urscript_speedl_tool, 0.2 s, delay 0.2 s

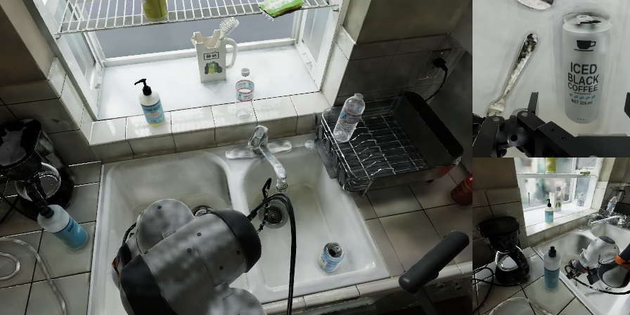R -305 1035 401, -27 94 20, -96 -26 -9, 87. Camera 885, 0 80 60, 100 1 0

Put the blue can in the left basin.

speedl(in_tool([-0.066, -0.117, -0.218, 0.19, 0.01, 0.61]), a=5)
rq_move(0)
